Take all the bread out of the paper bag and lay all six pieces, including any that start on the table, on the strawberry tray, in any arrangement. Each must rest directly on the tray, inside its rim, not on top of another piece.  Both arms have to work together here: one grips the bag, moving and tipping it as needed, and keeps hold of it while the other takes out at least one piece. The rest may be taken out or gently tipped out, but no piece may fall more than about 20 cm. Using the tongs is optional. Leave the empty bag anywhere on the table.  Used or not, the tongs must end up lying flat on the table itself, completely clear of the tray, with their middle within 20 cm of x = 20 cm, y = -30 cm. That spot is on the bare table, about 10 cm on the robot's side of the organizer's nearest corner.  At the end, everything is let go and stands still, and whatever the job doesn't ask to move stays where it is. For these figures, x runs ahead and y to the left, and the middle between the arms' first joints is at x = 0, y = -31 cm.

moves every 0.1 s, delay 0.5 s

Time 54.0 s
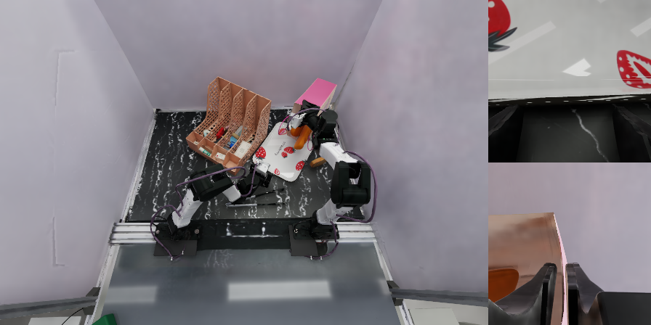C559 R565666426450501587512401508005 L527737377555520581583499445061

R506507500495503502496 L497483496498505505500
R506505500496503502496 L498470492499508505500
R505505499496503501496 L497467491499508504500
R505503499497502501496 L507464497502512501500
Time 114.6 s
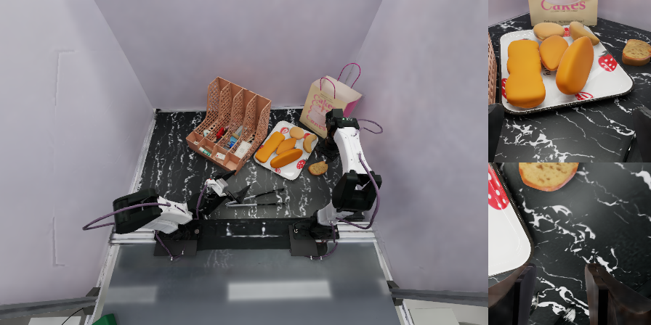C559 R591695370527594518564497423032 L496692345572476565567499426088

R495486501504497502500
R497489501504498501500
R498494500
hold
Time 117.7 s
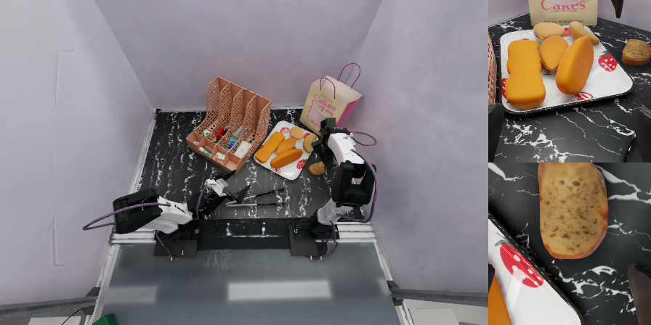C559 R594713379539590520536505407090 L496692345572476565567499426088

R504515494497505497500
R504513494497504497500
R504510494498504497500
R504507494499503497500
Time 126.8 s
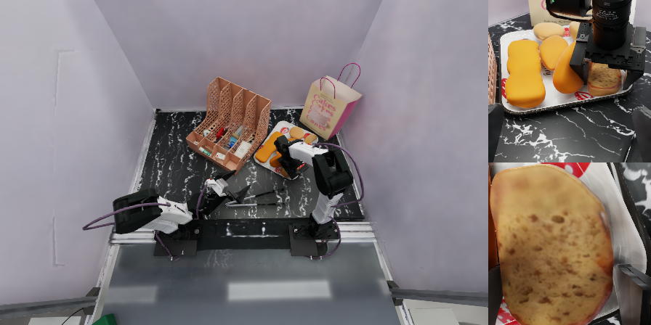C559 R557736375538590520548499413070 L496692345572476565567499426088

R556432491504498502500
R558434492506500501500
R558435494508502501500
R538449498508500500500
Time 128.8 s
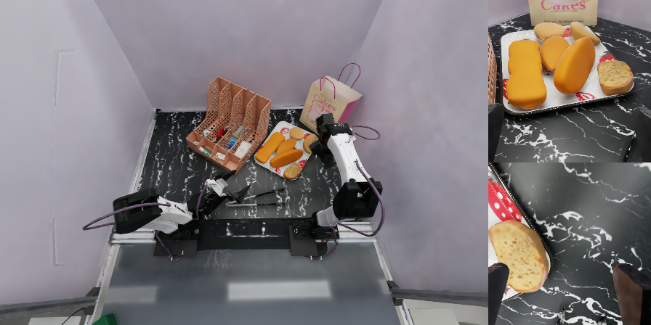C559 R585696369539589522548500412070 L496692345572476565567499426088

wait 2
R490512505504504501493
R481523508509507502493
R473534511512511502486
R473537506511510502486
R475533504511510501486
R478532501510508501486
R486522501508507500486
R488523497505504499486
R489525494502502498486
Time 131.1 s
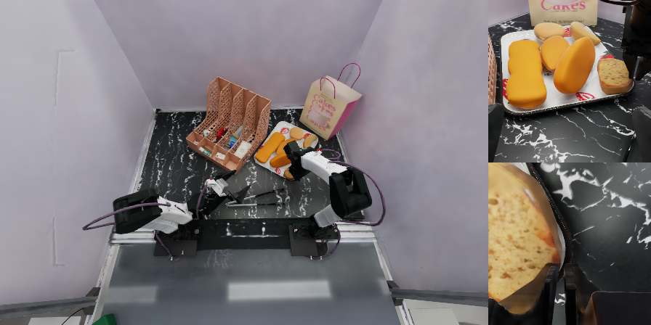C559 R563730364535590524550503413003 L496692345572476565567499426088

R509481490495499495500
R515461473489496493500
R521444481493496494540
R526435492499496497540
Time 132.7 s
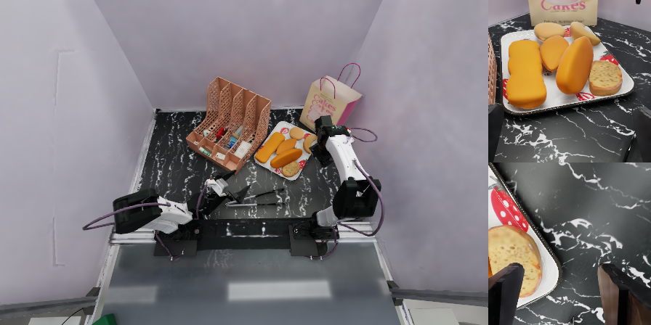C559 R585700370539589523546502411050 L496692345572476565567499426088

R500497500
hold
hold
hold
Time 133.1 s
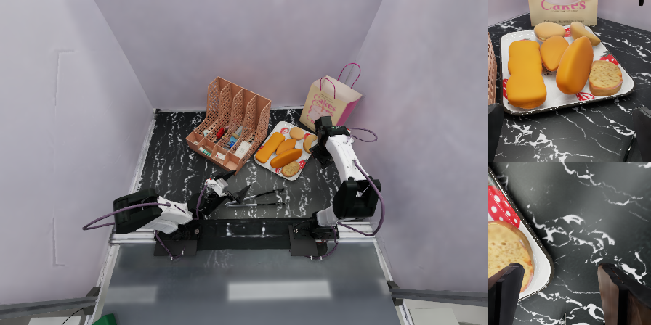C559 R585700369539590521548500412050 L496692345572476565567499426088

hold
hold
hold
hold
hold
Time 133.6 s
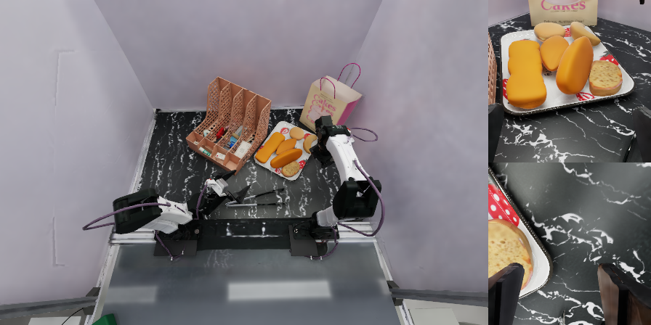C559 R585700369539590521548500412050 L496692345572476565567499426088

hold
hold
hold
hold
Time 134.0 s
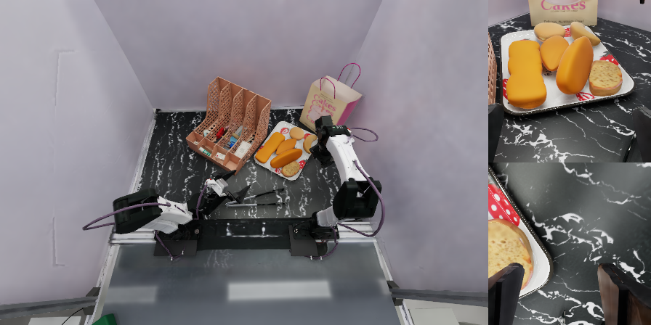C559 R585699369539590521548500412050 L496692345572476565567499426088

hold
hold
hold
hold
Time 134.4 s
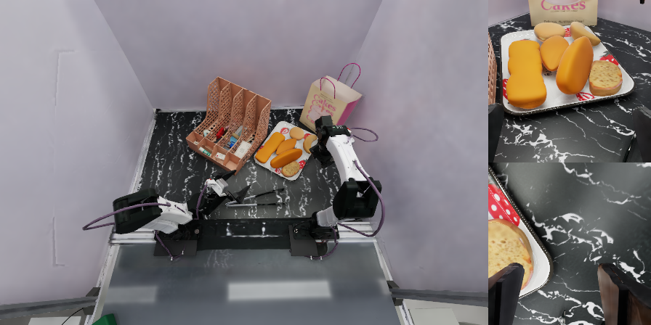C559 R585699369539590521548500412050 L496692345572476565567499426088

hold
hold
hold
hold
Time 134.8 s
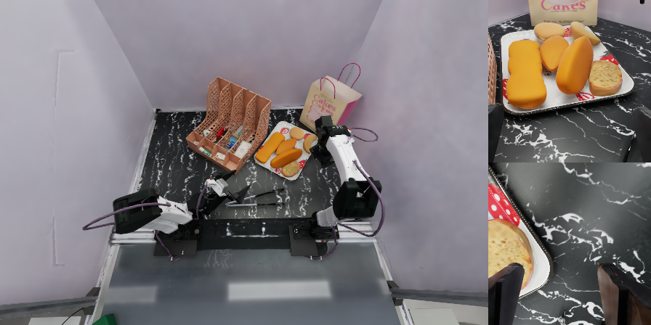C559 R585699369539590521548500412050 L496692345572476565567499426088

done
